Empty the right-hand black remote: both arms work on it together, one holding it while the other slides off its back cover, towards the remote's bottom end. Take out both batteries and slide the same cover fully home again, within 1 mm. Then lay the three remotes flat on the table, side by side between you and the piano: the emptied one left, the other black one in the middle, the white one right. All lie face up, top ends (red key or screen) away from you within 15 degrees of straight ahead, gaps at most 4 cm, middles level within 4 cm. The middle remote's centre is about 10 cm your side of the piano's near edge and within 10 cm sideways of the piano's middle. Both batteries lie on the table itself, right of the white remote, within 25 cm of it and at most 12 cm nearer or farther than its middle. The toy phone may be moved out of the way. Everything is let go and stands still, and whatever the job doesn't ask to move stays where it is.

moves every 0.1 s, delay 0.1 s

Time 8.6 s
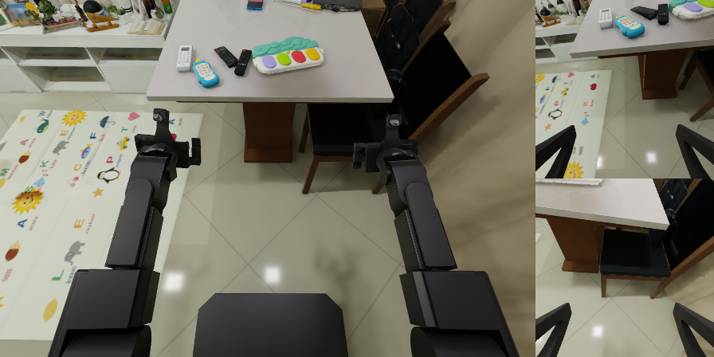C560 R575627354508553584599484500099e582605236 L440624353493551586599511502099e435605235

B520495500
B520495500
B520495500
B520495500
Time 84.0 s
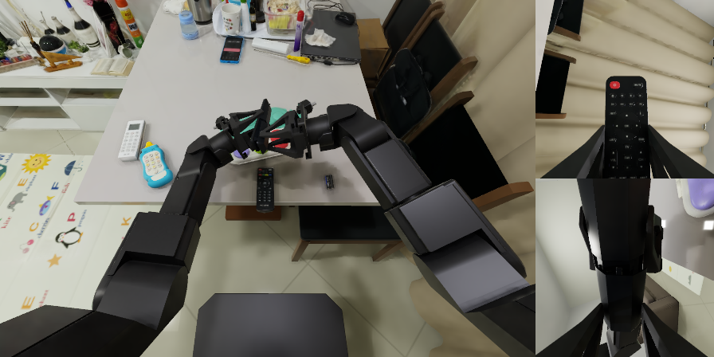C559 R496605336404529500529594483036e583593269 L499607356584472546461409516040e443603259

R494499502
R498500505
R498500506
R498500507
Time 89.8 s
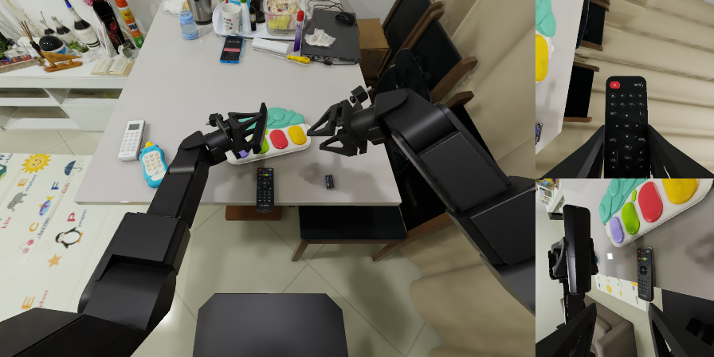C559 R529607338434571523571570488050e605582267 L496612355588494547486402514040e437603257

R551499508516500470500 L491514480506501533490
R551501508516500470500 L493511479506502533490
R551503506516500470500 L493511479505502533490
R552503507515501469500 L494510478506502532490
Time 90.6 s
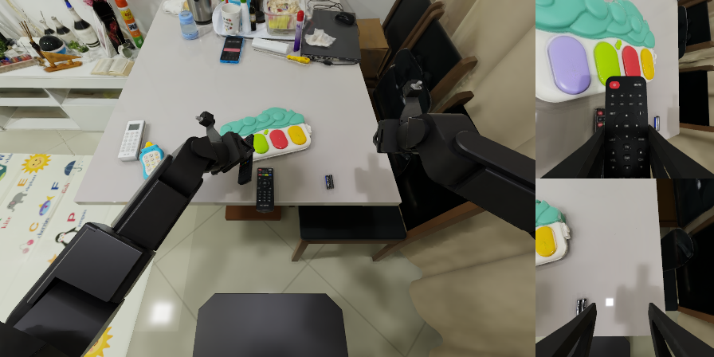C559 R570612342501582557600500499050e623563265 L486630342549570552580440505040e419598256

R497495505 L497511481505503532490
R497495505 L499511484504503528490
R498494505 L499514486504503525490
R499495504 L498522488502502520490
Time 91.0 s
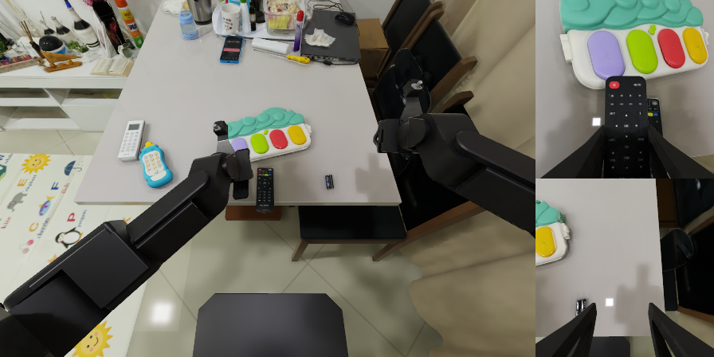C559 R570611343501582558600500499050e623563265 L483635337519580557597475502040e419596260

R499498502 L499527489500502515490
L496529493500500511490
L503527495500501506490
L506524494499501504490
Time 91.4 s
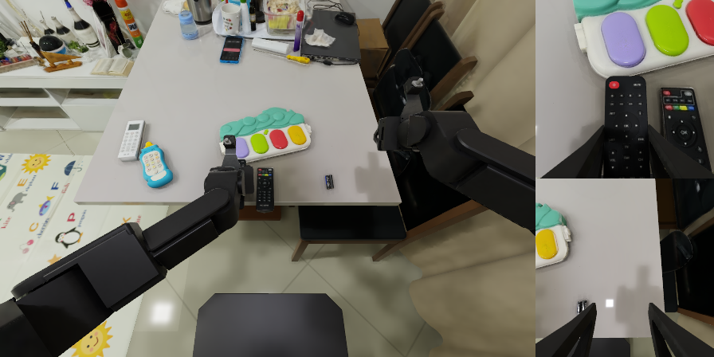C559 R570610343500581558600500499050e623563265 L480644335504580559600495501040e421596262

L504521493498500503490
L504514493
L505508492
L505504493
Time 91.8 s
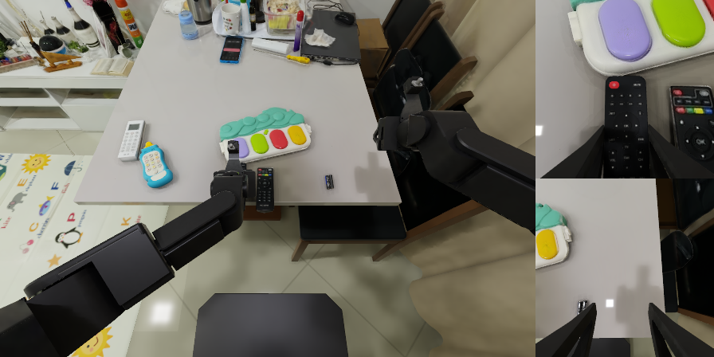C559 R570610343500581558600500499050e623563265 L480649336500581559600498502040e424597262

L505503493
L505503493
L505502494
L504500497
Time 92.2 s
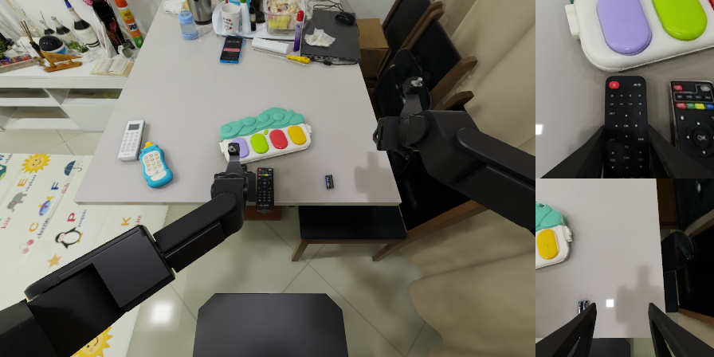C559 R570610343500581558600500499050e623563265 L480650334501581558600498501040e424597262

L502499499
hold
hold
L501499500500500500516
L500499500500500500516
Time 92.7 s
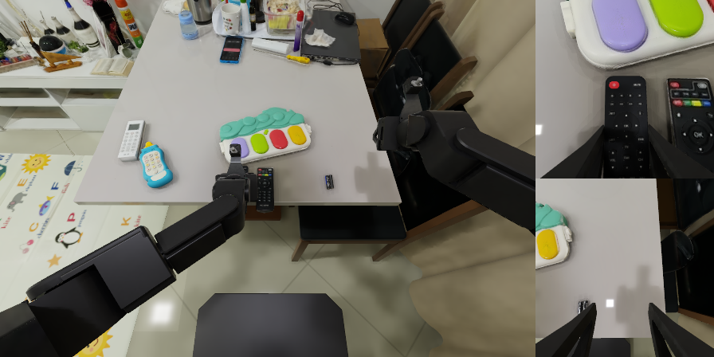C559 R570610343500581558600500499050e623563265 L481650334501581558600498501040e424597262

L500499500500500500515
hold
hold
hold
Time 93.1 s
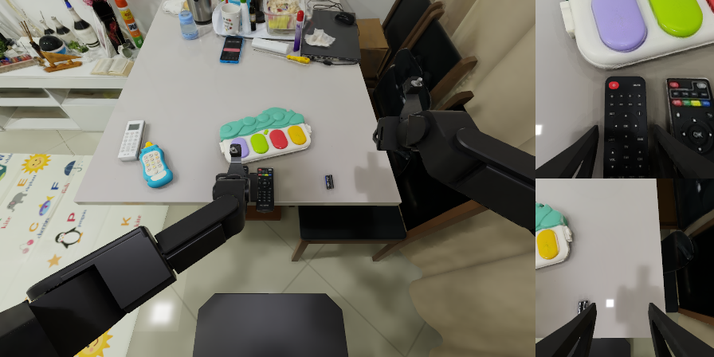C559 R570610343500581558600500499050e623563265 L481650334501581558600498501054e424597262

hold
L500486500
L500473500
L494464507502501499526
L482460516504501500526
L457469526503499502514
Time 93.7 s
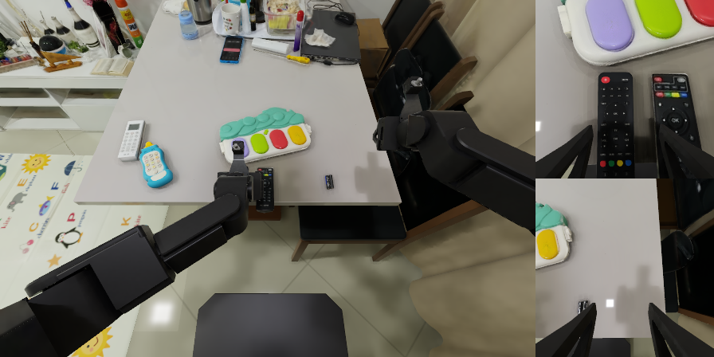C559 R570610343500581558600500499050e623563265 L482644332502583556600497500072e423596263

L445477530502498501500
L434486532501496501500
L428489536501496502500
L425492537501495502500
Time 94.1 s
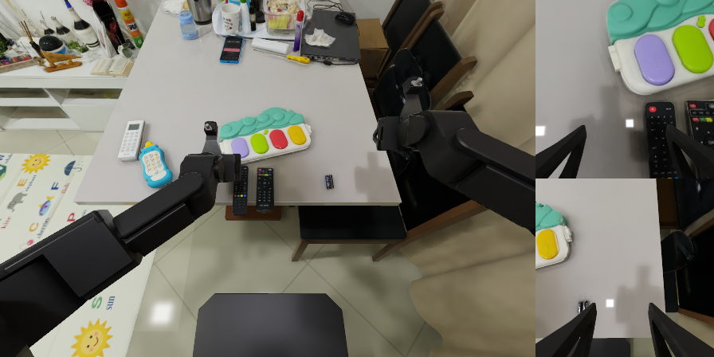C559 R570610343500581558600500499050e623563265 L466638341503582557600497499079e411589264

L421493538501494503500
L421494536500494503500
L421494536500494502500
L420493536500493502500
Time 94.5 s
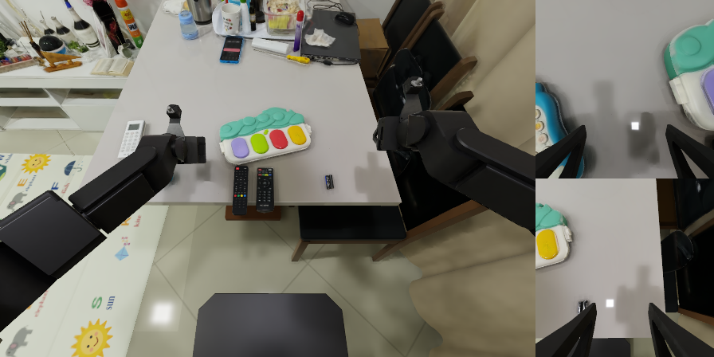C559 R570610343500581558600500499050e623563265 L439638356502582557600497501079e400580266

L418493535500493503500
L419493534499493503500
L418493533499493502500
L422494530500493502500
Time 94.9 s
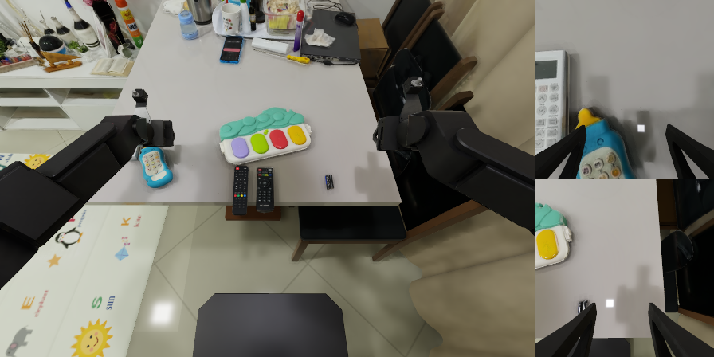C559 R570610343500581558600500499050e623563265 L418637367500583556600498503079e397573270

L424496525499492502500
L442503516498493501500
L458508511499493501500
L484515505499497500500
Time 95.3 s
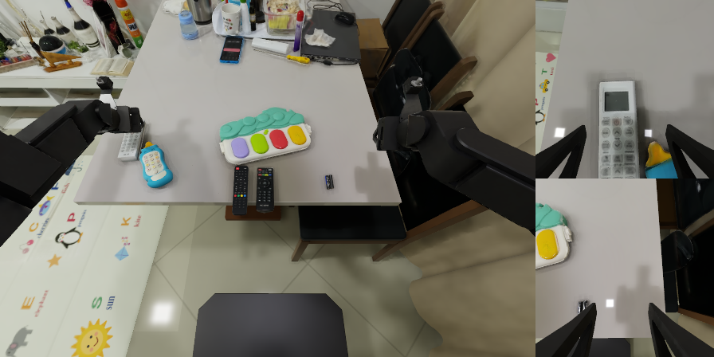C559 R570610343500581558600500499050e623563265 L394637377495582557600500509079e397566279

L498518502
L498508501
L494498502
L493492504
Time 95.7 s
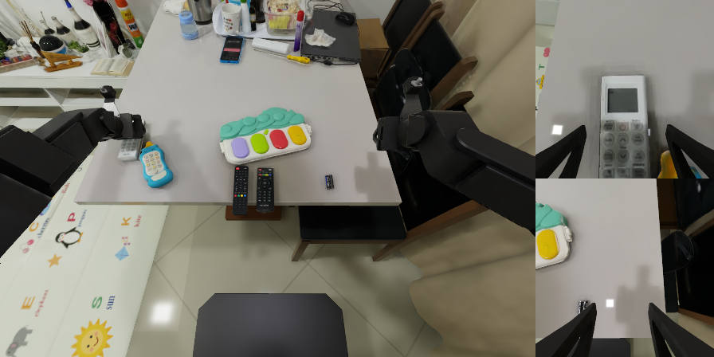C559 R570610343500581558600500499050e623563265 L394644377496583555600499510079e401566283

L494492504
L495492504
L495491505
L496493504
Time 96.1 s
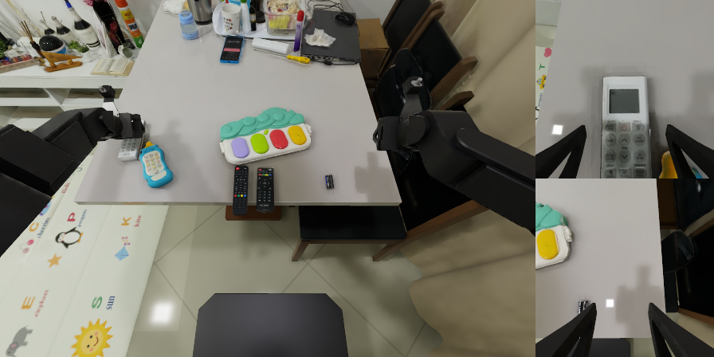C559 R570610343500581558600500499050e623563265 L393644377495583556600499510079e401566283

L496496501
L497499499
L498500499
hold
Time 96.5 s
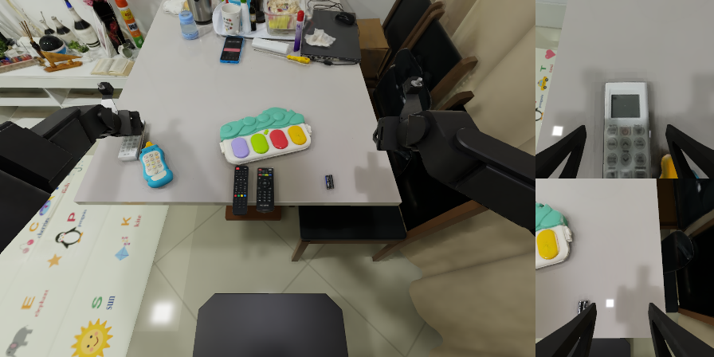C559 R570610343500581558600500499050e623563265 L393643378495583556599499510079e401565283

hold
hold
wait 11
L501502500
L502504501
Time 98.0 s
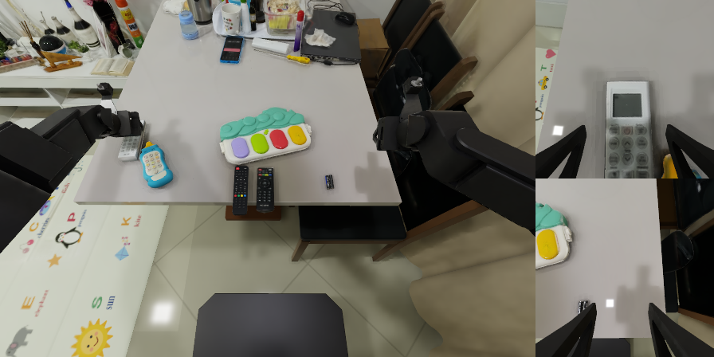C559 R570610343500581558600500499050e623563265 L392643378495583556599499510079e402565284

L503509500499499500500
L507512501
L509510501
L506508500
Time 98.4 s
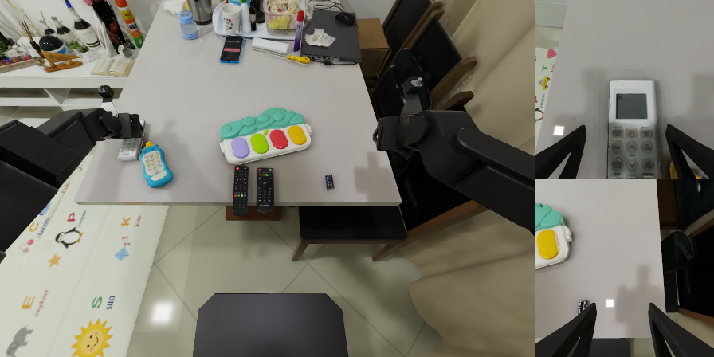C559 R570610343500581558600500499050e623563265 L392646378494583556599500511079e404565286

L502508500
L503509500
L505507500
L505507499
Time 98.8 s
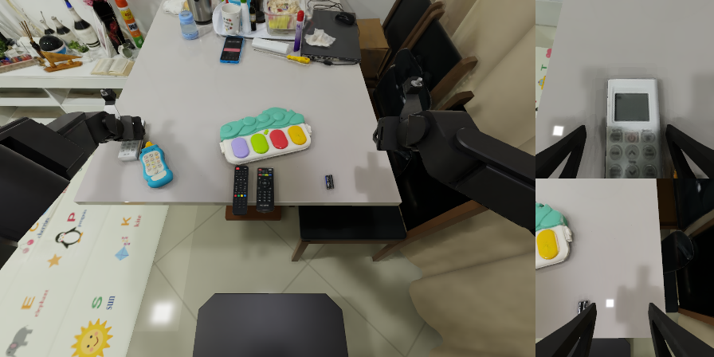C559 R570610343500581558600500499050e623563265 L392648378494583556599500511079e407564289

L504506499
L504505499
L505503500
L505501501
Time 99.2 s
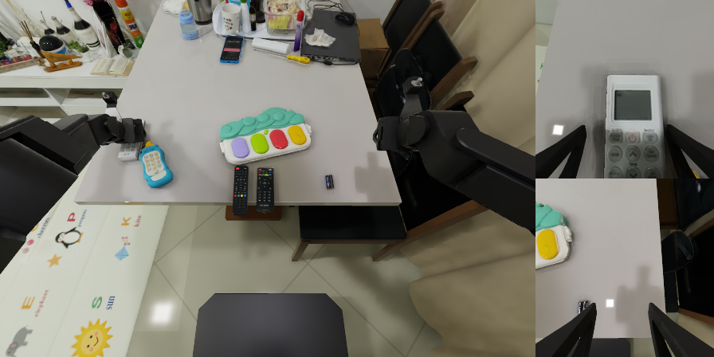C559 R570610343500581558600500499050e623563265 L392650378494583556599500511079e409563291

L505500501
L507500502
L507500502
L506500501
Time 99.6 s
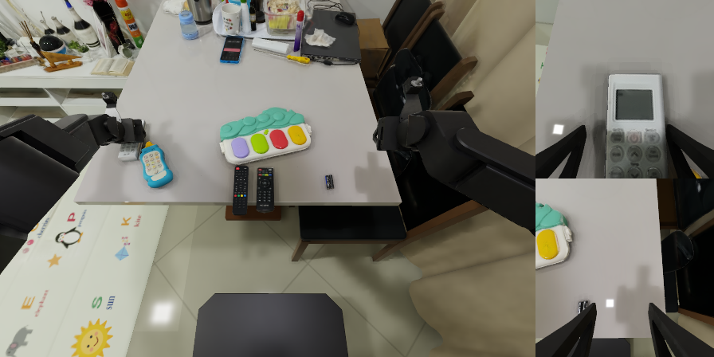C559 R570610343500581558600500499050e623563265 L392650378494583556599500512079e410563291

L503499501
hold
hold
hold
L500499500500500500460
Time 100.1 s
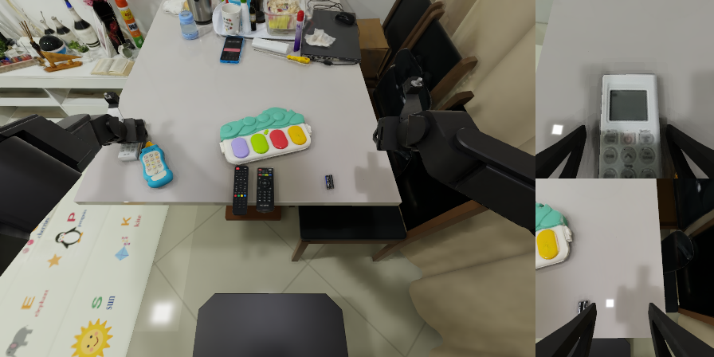C559 R570610343500581558600500499050e623563265 L393650378494583556599500511079e410563292

L500499499500500500460
L500499499500500500460
L501498501501500500460
L499501498500499500460
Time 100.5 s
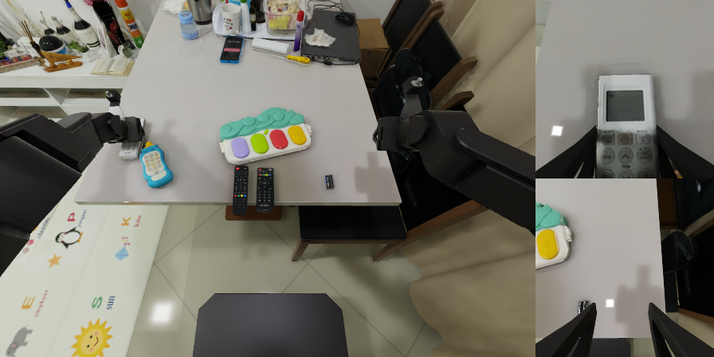C559 R570610343500581558600500499050e623563265 L394650379494583556599499511052e410564291

L499501498500500500460
L502489498
L503475498
L512464498503502499490
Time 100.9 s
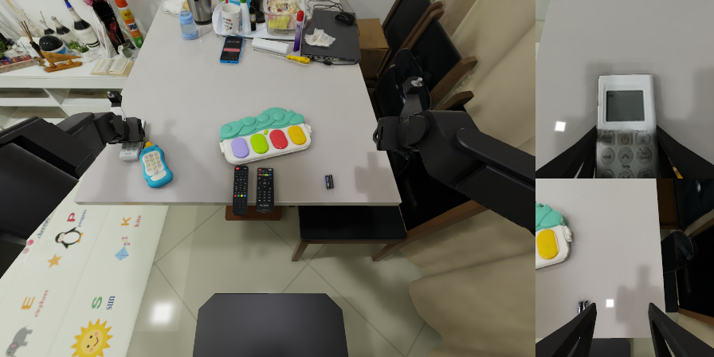C559 R570610343500581558600500499050e623563265 L394649377493584553599501512052e408565288

L519459499504502499490
L542463498504504498490
L554472493503505498490
L564483487503506499490
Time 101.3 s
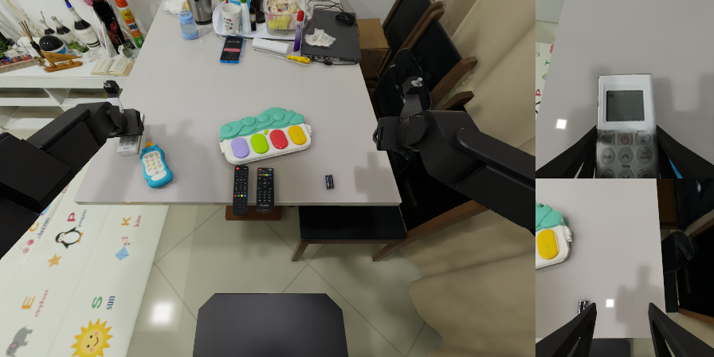C559 R570610343500581558600500499050e623563265 L402638374492584554599501513052e398568277

L564489483503504499490
L568493481502505499490
L572495481501505499490
L580496481501506497490
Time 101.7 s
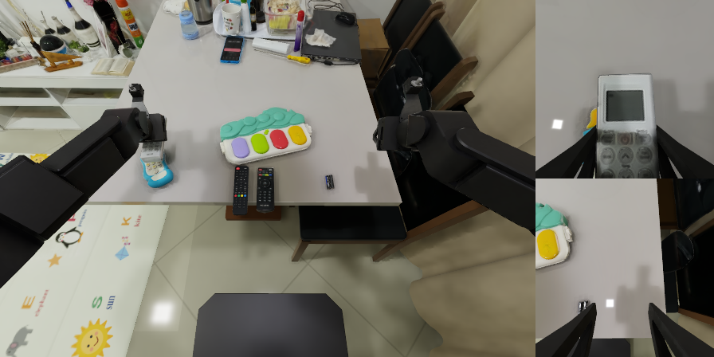C559 R570610343500581558600500499050e623563265 L425635365492583555599502512052e400576271

L581497480501506497490
L574497479501504498490
L573498479501504498490
L573497479501505498490
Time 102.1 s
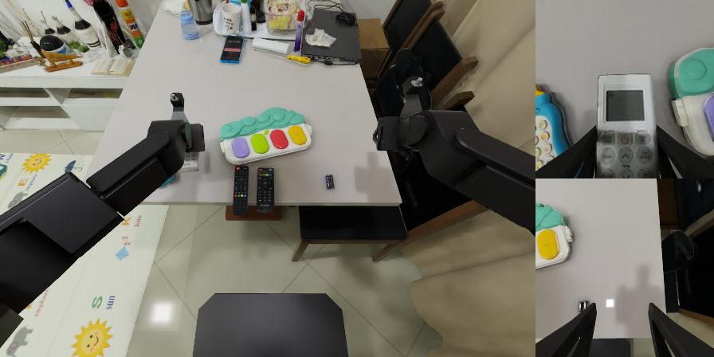C559 R570610343500581558600500499050e623563265 L449635358494583556600501509052e408582272

L573498478500505498490
L571498477500504498490
L571498477500504498490
L571498477500504498490
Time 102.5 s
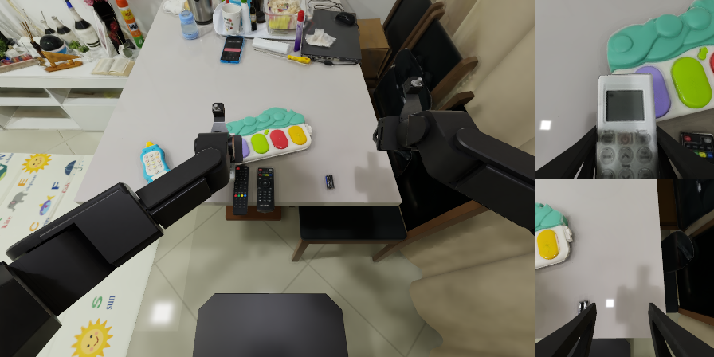C559 R570610343500581558600500499050e623563265 L474635350496583556600501505052e422588275

L571498477500503499490
L567502478
L563506479499503499490
L548515482
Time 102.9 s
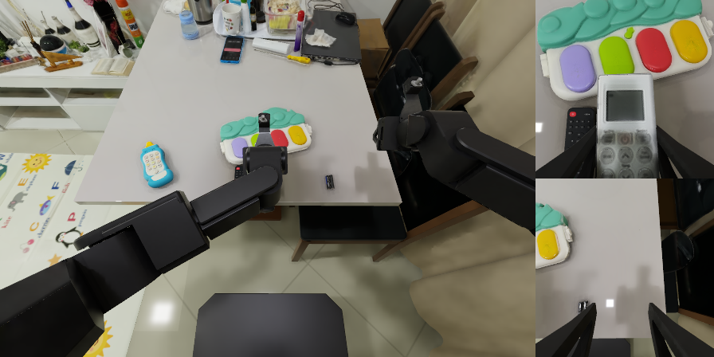C559 R570610343500581558600500499050e623563265 L501634341500582557600499502052e440593277

L538521484499501501490
L526526488
L518528491
L508525495
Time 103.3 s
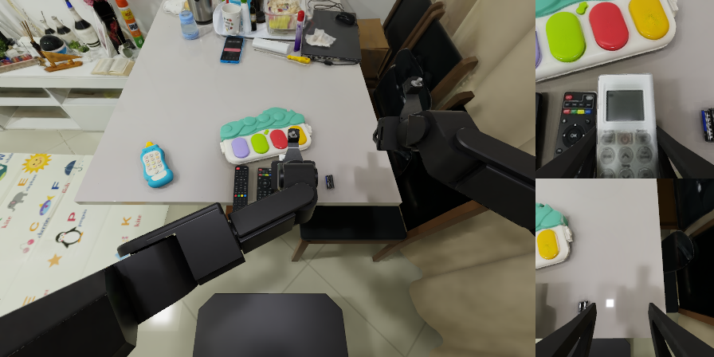C559 R570610343500581558600500499050e623563265 L516641336501582558600499499052e453596274

L502522496
L500516499
L500513498
L502507498
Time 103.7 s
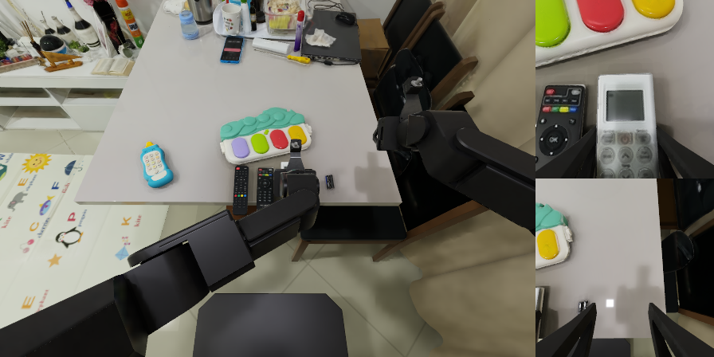C559 R570610343500581558600500499050e623563265 L516648336500582557600500500052e456598271

L502503498e501497502
L503500499
L502498501
L501498501
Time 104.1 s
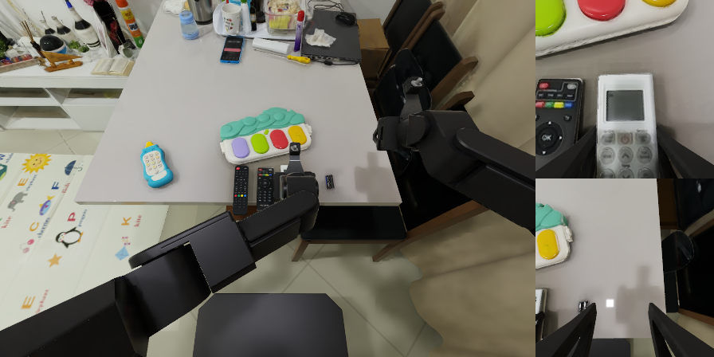C559 R570610343500581558600500499050e623563265 L516650335500583556600499501052e456598271

L501499501
L501498501
hold
L501499501
hold
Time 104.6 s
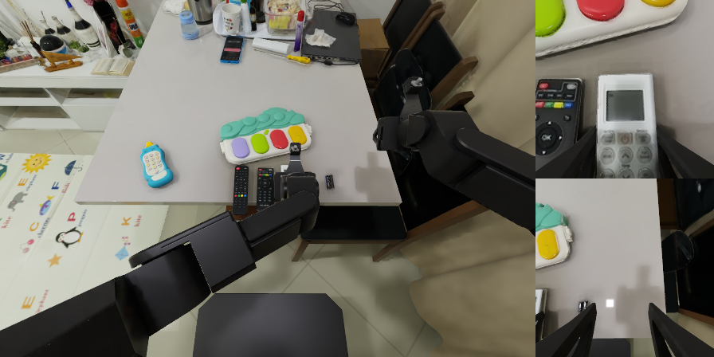C559 R570610343500581558600500499050e623563265 L516650335500583556600500500052e456598271

hold
hold
hold
L500499500500501500517
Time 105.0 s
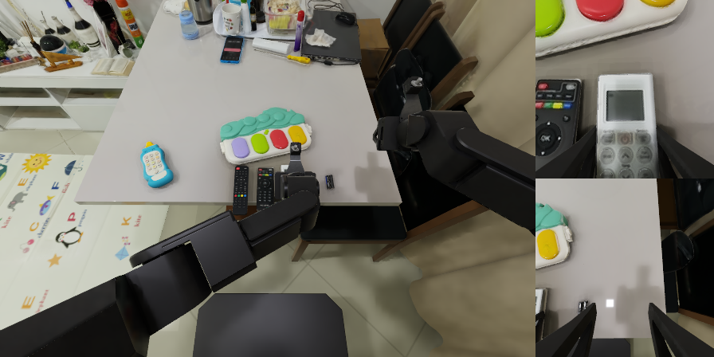C559 R570610343500581558600500499050e623563265 L517650335500583556600500500052e457598271

L500499500500501500517
L499499500500500500515
hold
hold
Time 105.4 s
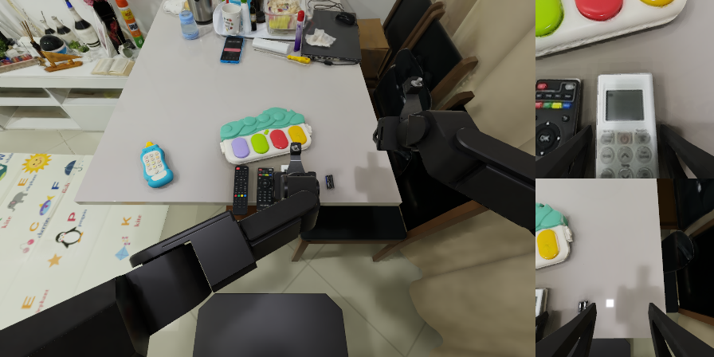C559 R570610343500581558600500499050e623563265 L517650335500583556600500500067e457598271

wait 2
L499487500
L499475500
L496464504503502499500
L484462508503501499500
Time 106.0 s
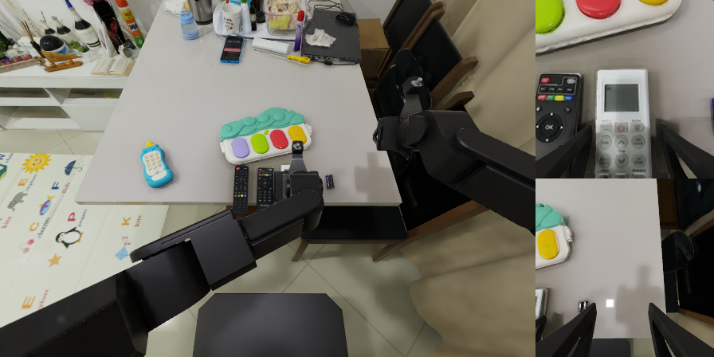C559 R570610343500581558600500499050e623563265 L518646333500585553600499500067e455596273

L467467508
L461468508503501500500
L461473507504501500500
L463478506503500500500
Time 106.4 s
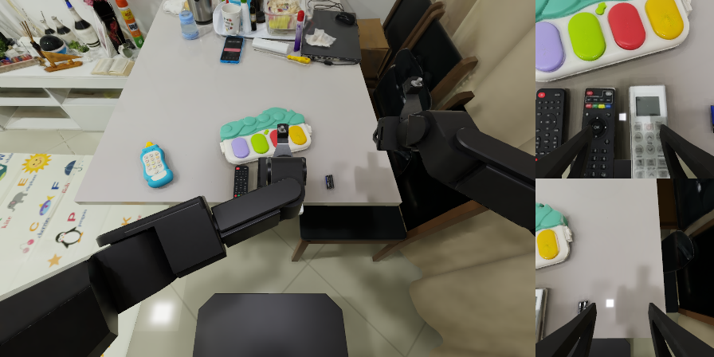C559 R570610343500581558600500499050e623563265 L506635336501584554600499500067e444593278

L465482504
L475485505
L472485506
L469485505
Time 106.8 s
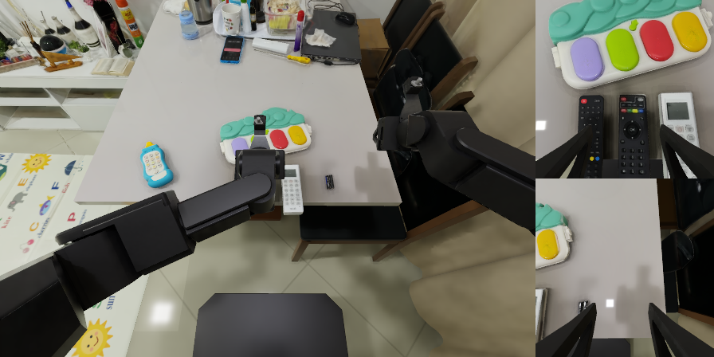C559 R570610343500581558600500499050e623563265 L495630337500583555600500500067e431590278

L460483507502500500500
L468486506
L471486505
L471485504
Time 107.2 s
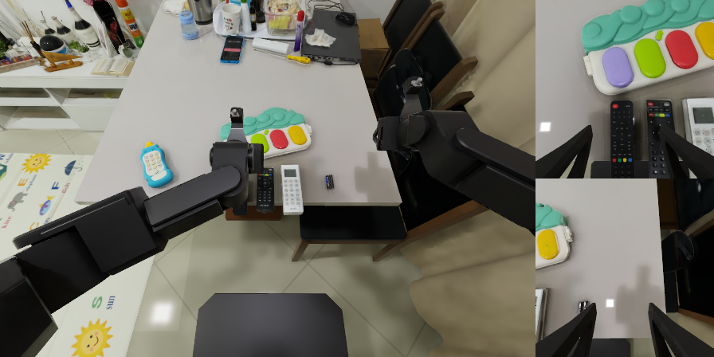C559 R570610343500581558600500499050e623563265 L483626339500583556600501499067e420586276

L460482506
L466487505
L470486504
L470485503
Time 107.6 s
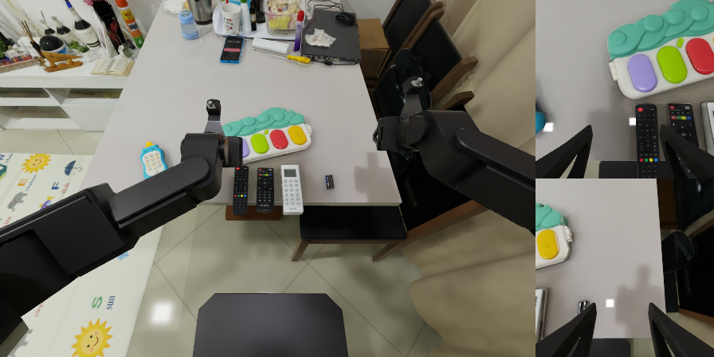C559 R570610343500581558600500499050e623563265 L471623340500583556600500500067e410582274

L462483505
L465487504502498501500
L474489502
L482490500
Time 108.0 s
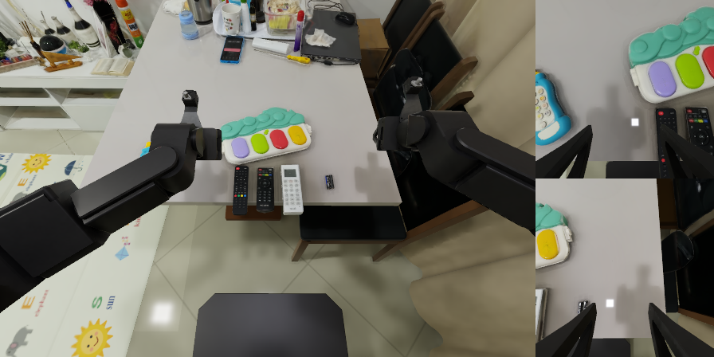C559 R570610343500581558600500499050e623563265 L460618342500583556600500500067e402578271

L479490501
L480493501
L484494500
L487495499
